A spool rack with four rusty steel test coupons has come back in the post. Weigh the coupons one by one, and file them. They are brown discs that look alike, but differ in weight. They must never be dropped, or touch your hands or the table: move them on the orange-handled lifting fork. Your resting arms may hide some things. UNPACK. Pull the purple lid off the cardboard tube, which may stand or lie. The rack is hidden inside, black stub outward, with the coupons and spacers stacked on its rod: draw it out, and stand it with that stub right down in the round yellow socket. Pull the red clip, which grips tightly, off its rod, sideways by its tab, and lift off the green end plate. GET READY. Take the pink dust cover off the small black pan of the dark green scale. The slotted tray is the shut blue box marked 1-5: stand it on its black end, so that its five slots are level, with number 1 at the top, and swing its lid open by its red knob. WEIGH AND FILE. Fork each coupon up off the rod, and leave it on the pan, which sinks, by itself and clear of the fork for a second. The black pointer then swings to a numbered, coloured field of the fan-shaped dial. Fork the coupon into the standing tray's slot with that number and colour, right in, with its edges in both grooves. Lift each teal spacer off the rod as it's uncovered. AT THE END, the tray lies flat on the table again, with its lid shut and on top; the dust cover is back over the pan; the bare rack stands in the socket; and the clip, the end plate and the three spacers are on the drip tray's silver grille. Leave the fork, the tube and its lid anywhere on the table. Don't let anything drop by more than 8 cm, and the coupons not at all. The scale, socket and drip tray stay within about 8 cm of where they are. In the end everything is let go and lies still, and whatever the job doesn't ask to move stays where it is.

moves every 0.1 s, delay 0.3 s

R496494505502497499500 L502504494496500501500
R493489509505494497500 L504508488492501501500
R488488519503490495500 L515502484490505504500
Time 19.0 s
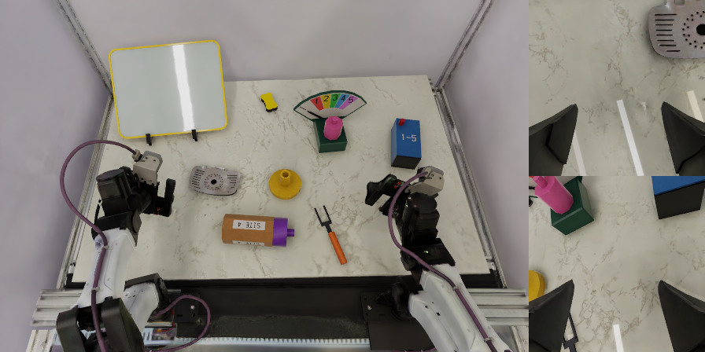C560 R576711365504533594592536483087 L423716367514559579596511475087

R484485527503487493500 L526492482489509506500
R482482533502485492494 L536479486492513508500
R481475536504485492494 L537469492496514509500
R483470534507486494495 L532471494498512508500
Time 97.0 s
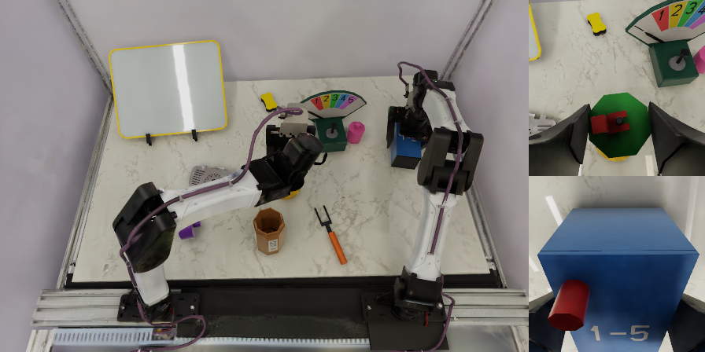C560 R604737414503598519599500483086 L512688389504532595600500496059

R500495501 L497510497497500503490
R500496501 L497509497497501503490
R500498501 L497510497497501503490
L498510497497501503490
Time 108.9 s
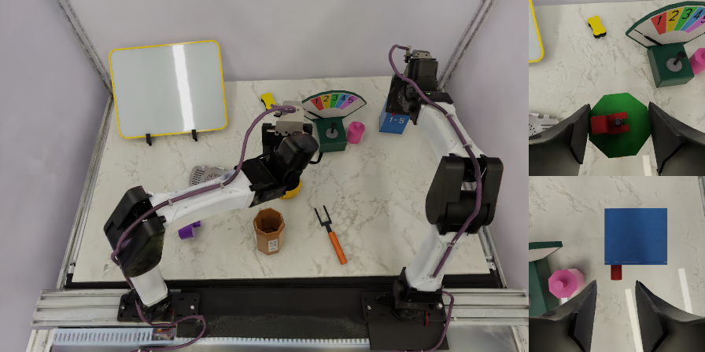C560 R591701426512565575599500484039 L511685387506532595600498495059

R501497501
R501498500
R501498500
R501498500
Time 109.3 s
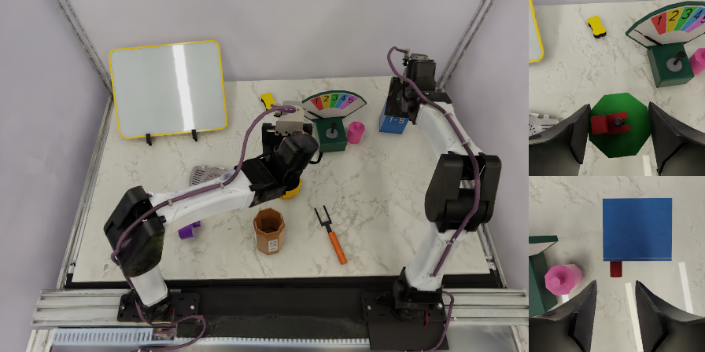C560 R591703425512568572599500483039 L511685387506532595600498495059

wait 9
R500497505503500499500 L497501498
R501495510505500499500 L495500496
R501499512505500499500 L495501496
R500504513504500500500 L495501496
R500510513 L495498497
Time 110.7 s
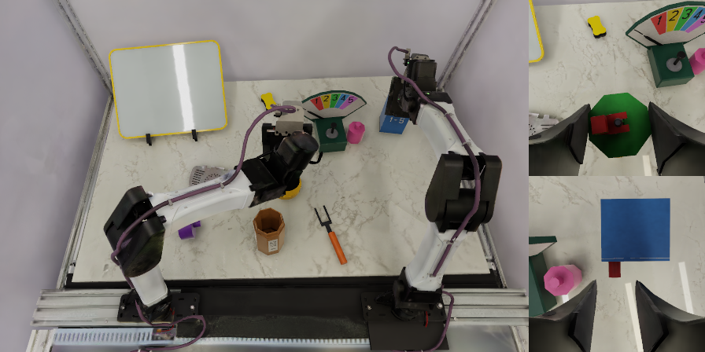C560 R591703425513567573599500483039 L511685387506532595600498495059

R500515512 L496496497
R500517510 L496496497
R500517508 L496496498
R500515507 L497494498
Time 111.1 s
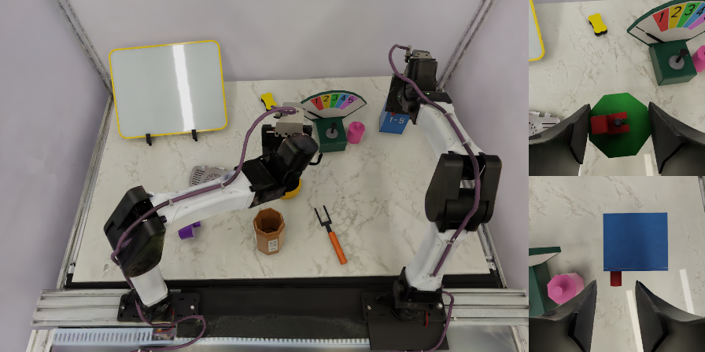C560 R592702428513564576599501483039 L510686387505532594600499495059

R500515507 L498492499
R500517503497500500500 L499492500
R500519499495500500500 L500496500
R499519497495500500500
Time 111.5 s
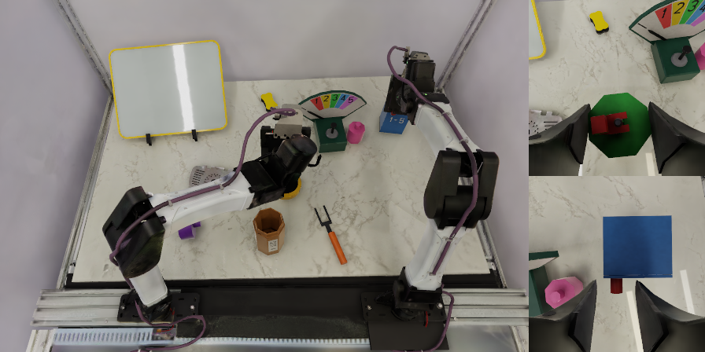C560 R592704429513564576599501483039 L509686386505533594600499495059

R499516497495500500500 L501502501
R500515497495500500500 L501502501
R499515497495500500500 L501502501
R499515497496500500500 L501502500
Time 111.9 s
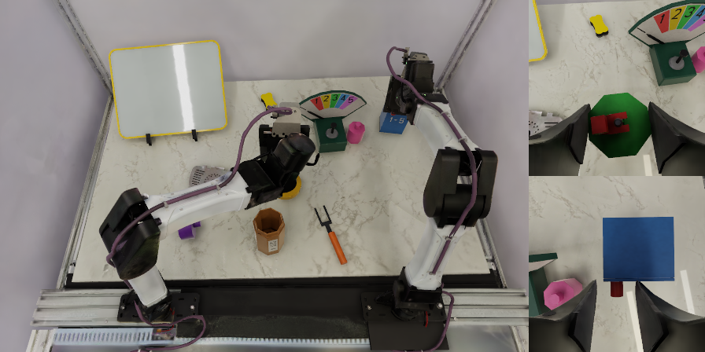C560 R592705430513564576599501483039 L509684386505532595600498495059

R500514498496500500500 L501501500
R500513498496500500500 L501501500
R500510498
R500505499
hold
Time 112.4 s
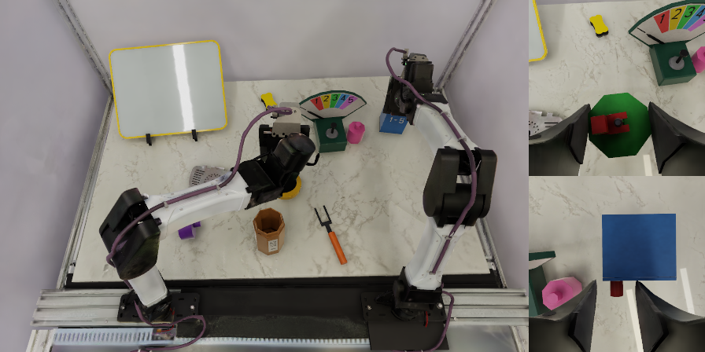C560 R592707429513565575599500483039 L509684386505532595600498495059

R500497501
R500497501
R500497501
R500497501
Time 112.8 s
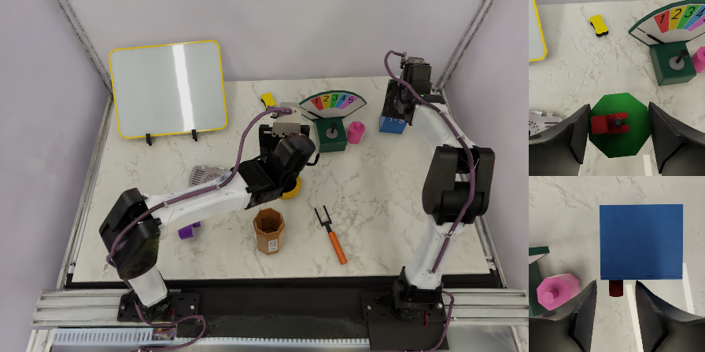C560 R592709429512568573599500483039 L509684386505532595600498495059

R500497501
R500497501
R500497501
R500497501
R500498501
R501498500
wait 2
R500499500501500500470 L501504501499500502490
R500499500501500500470 L502508501
R500499500501500500478 L503511502498500503490
R500499500501500500495 L503514502498500504490
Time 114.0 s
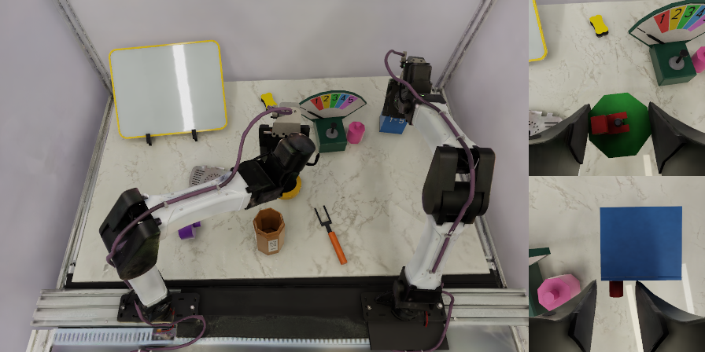C560 R592709429512567573599500483031 L509684386505532595600498495059

R500499500501500500495 L503515502497500504490
R500499500501500500495 L503514502498500503490
R497500497500495499490 L503512502498500503490
R495501495500490498490 L502512502498500503490
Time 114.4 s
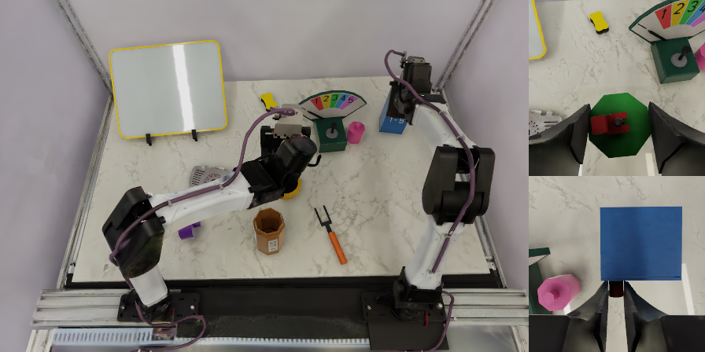C560 R592709429513567573599500483014 L509687386505533594600500495059

R492502492499483498490 L502509501
R491503489499477498490 L501506501
R492506482497473499490 L501503501
R492510476495470500490 L501502501
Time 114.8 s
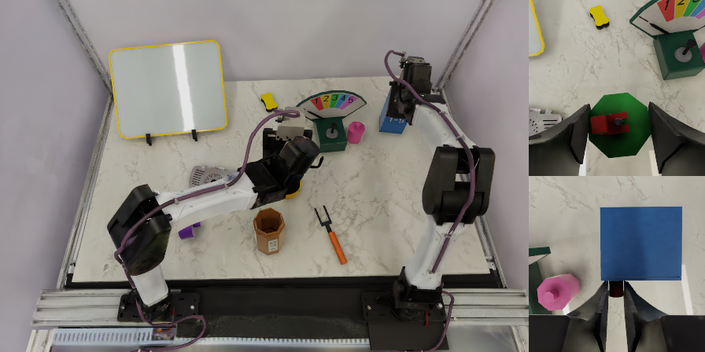C560 R591709429511567574599499487014 L510691387504535594600502495059

R492511474495469501490
R493511473495468501490
R493510475495467501490
R494510476495467500490
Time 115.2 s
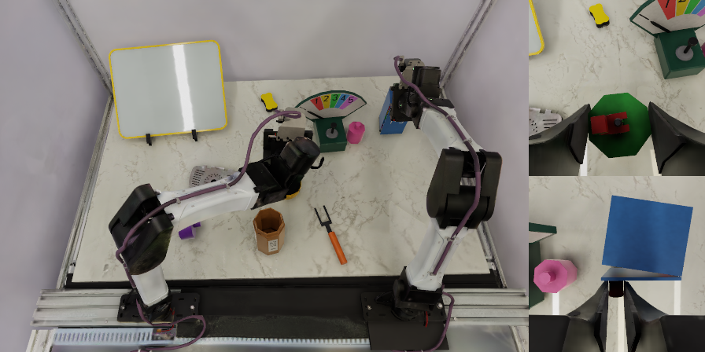C560 R591709426495567574600498508014 L510691387504535594600503495059

R494510475494467500490
R494510473494467501490 L500497500
R496510473494467501490 L500497500
R497510476495467502490 L500497500
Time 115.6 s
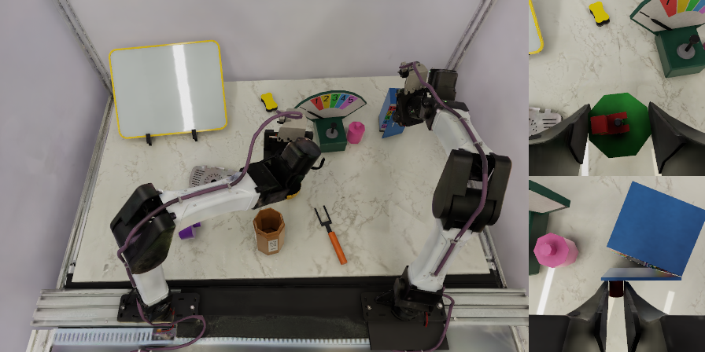C560 R592709423478567571595498531014 L510692387504536593600503495059

R501509482496471502490
R502508486496475502490
R501508488496481502490
R500507491497486502490
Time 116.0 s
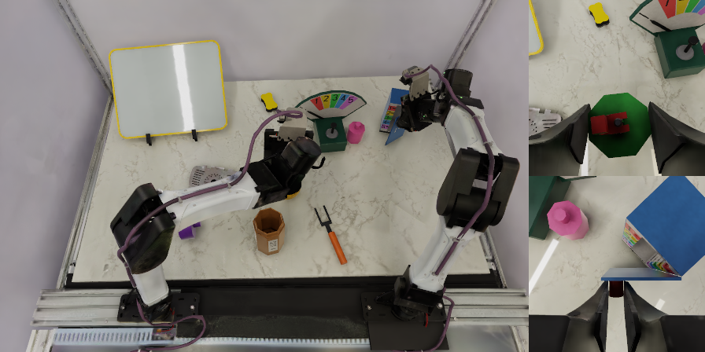C560 R594709417459568561582498557014 L510692387504536593600503495059

R500506493497490502490
R501505496498493503490
R502504500499496503490
R502503502500497503490
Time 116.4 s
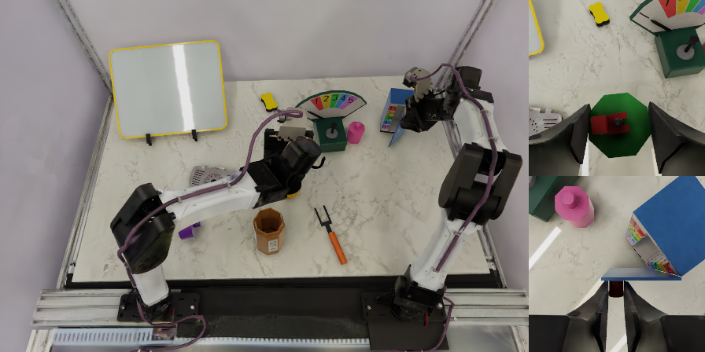C560 R596709417453569555575498566014 L510692387503536593600504495059

R501503502500498503540
R500503502500498502540
R500503501499498502538
R498504500499497503506
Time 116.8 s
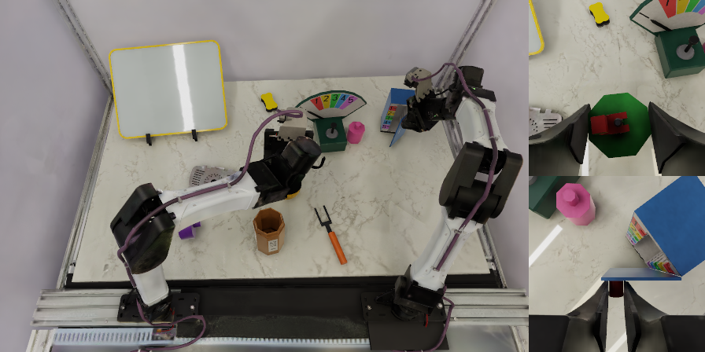C560 R596709417452569554573498568016 L510692387503536593600503495059

R498505499499497503500
R497506498498498503500
R496507497498498503500
R495504497498498503500
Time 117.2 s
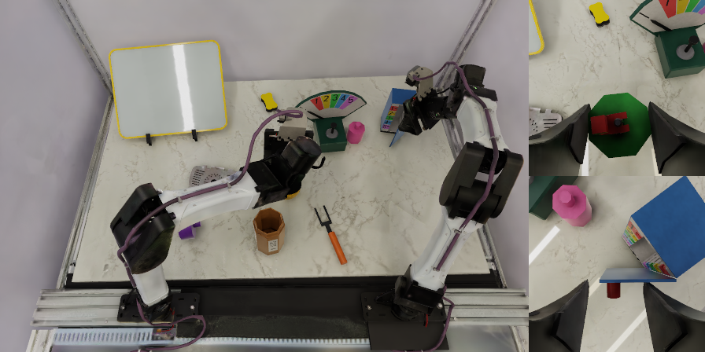C560 R597708418452568555573496568055 L510692387503536593600503495059

R495501497499498503500
R496500498
R498499499
hold
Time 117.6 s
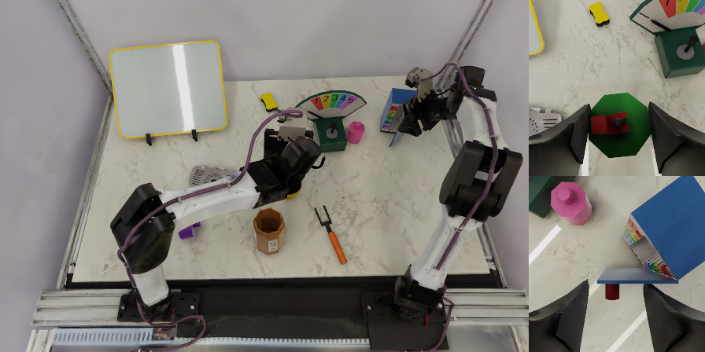C560 R597710417450568554572498569055 L510692387503536593600503495059

hold
hold
hold
hold
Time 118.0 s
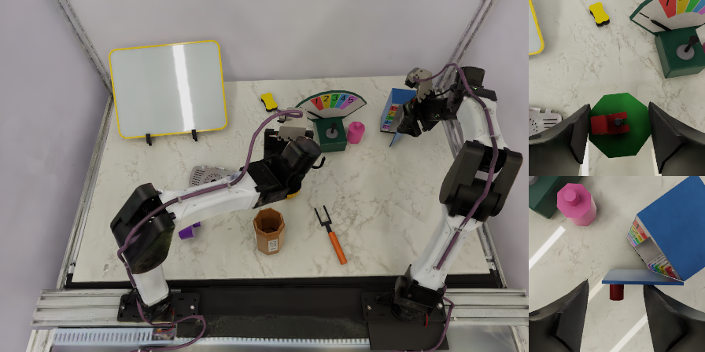C560 R596710417449568553572500570055 L510692387503536593600503495059

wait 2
R503499505501505500500 L501501501501500499490
R506497510502509499500 L502501502501500498490
R508496512502517499500 L502507502
R509496512502523499500 L503513502
R507498506501529499500 L501521501
R506492502502532499500 L499529499499500501490
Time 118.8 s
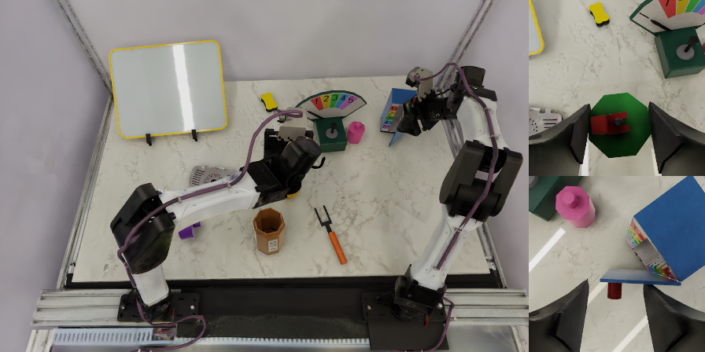C560 R597709418450567555574500568055 L510692387504536593600503495059

R502485503504533498500 L498529499498500503490
R501480506506533498500 L499523499498500503490
R502483506506534498500 L499516500
R504487504505535498500 L499514500
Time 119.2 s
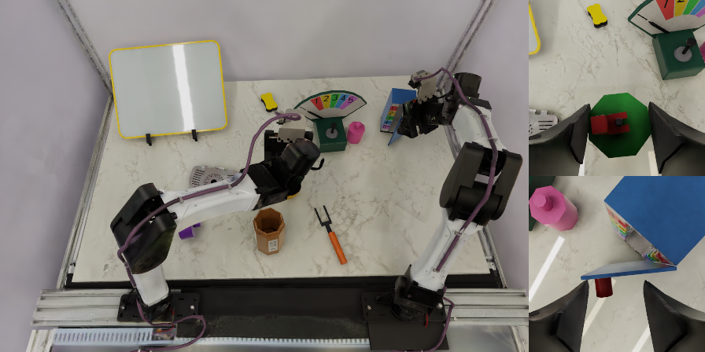C560 R599713418465569563588503547055 L511694387504535594600502495059

R505489502504536498500 L499513500
R505489502504536498500 L499514500
R506487501505536498500 L499513499
R506487500505536498500 L499511499
